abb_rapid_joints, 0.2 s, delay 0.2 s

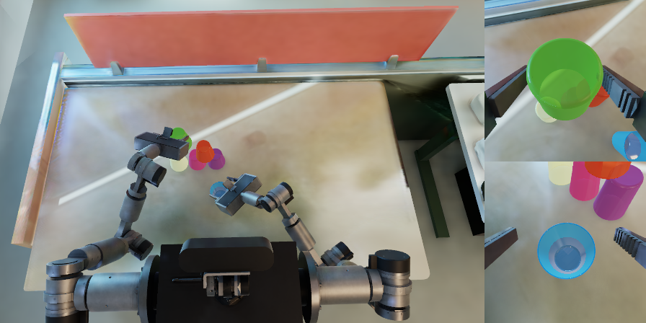R joints 116 -98 -122 -87 18 71 -8, 381 41 138, 44 51 -74, 72 -70 -6, 92. L joints -108 -100 124 -116 8 95 -15, 542 192 271, 64 -25 -73, -31 -95 5, 62. Camera -23 -19 1367, 38 -2 -92, -3 -100 1
T_ROB_R: MoveAbsJ [116.0,-97.7,-122.4,-87.0,18.2,71.2,-8.4], vmax, fine, tool0;
T_ROB_R: g_MoveTo 91.6;
T_ROB_L: MoveAbsJ [-108.4,-99.9,123.6,-116.3,7.9,94.7,-15.3], vmax, fine, tool0;
T_ROB_L: g_MoveTo 62.3;

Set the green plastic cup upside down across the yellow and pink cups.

T_ROB_R: MoveAbsJ [116.3,-97.8,-124.6,-84.8,16.2,69.6,-9.5], vmax, fine, tool0;
T_ROB_R: g_MoveTo 92.0;
T_ROB_L: MoveAbsJ [-100.0,-97.3,124.5,-108.6,11.7,80.6,-15.1], vmax, fine, tool0;
T_ROB_L: g_MoveTo 51.4;
